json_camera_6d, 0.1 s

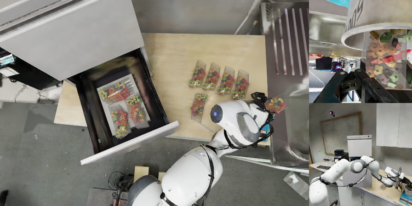R 538 14 776, 90 -8 42, -20 -95 25, 61. Camera 952, -11 -24 -96
{"arm": {"position": [0.538, 0.014, 0.776], "rotation": [-0.378, 0.313, 0.871, -0.201, -0.946, 0.253], "gripper": 0.061}}

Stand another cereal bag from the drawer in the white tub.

{"arm": {"position": [0.547, 0.019, 0.787], "rotation": [-0.384, 0.307, 0.871, -0.220, -0.946, 0.237], "gripper": 0.061}}
